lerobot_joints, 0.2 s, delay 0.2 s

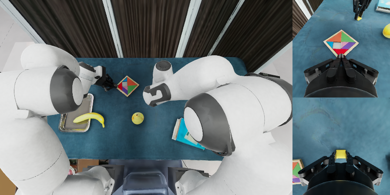R joints 14 26 5 -130 -6 156 22, 496 -70 20, -1 -1 -100, -68 -73 1, 31. L joints 0 33 9 -119 -65 131 97, 561 224 30, 10 -62 -78, -99 -16 0, 1. Camera 104 -11 869, 41 2 -91, 4 -100 -1
{"right_j1.pos": 13.9, "right_j2.pos": 26.5, "right_j3.pos": 5.3, "right_j4.pos": -130.3, "right_j5.pos": -6.2, "right_j6.pos": 155.9, "right_j7.pos": 22.4, "right_grip.pos": 37, "left_j1.pos": 0.2, "left_j2.pos": 32.8, "left_j3.pos": 8.6, "left_j4.pos": -119.4, "left_j5.pos": -65.0, "left_j6.pos": 130.6, "left_j7.pos": 96.6, "left_grip.pos": 2}

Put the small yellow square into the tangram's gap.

{"right_j1.pos": 17.8, "right_j2.pos": 25.5, "right_j3.pos": 5.9, "right_j4.pos": -124.1, "right_j5.pos": -4.9, "right_j6.pos": 149.1, "right_j7.pos": 34.0, "right_grip.pos": 0, "left_j1.pos": 0.1, "left_j2.pos": 34.1, "left_j3.pos": 8.6, "left_j4.pos": -118.8, "left_j5.pos": -65.0, "left_j6.pos": 131.4, "left_j7.pos": 96.7, "left_grip.pos": 1}
